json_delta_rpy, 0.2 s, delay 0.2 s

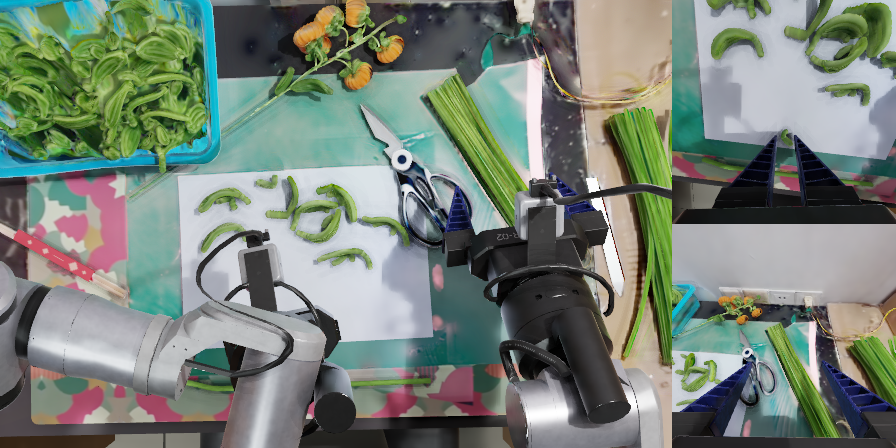R 341 -217 99, 80 12 -59, 14 -99 -1, 103. L 185 30 19, 17 3 -98, 21 -98 0, 27. Camera 252 -32 1020, 5 0 -100, 0 -100 0

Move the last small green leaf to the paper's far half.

{"left": {"position": {"x": 0.6, "y": -0.2, "z": -0.1}, "rotation": {"roll": 0.0, "pitch": -0.1, "yaw": 0.3}, "grip": 0.00}}
